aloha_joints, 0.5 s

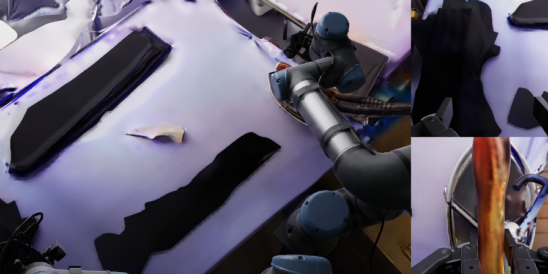R joints -119 -83 -126 -62 92 -39, 276 -561 141, 1 2 -100, 16 -99 -2, 29. L joints -45 -54 -111 -84 71 40, 374 329 417, 47 1 -88, 1 -100 0, 88. Camera -57 245 1720, 26 -28 -93, -73 -69 0
[-0.783, -0.946, -1.938, -1.462, 1.246, 0.698, 1.00, -2.084, -1.441, -2.196, -1.078, 1.601, -0.685, 0.33]

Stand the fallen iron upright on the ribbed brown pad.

[-0.783, -0.946, -1.938, -1.462, 1.246, 0.698, 1.00, -2.219, -1.551, -2.098, -1.043, 1.601, -0.686, 0.00]
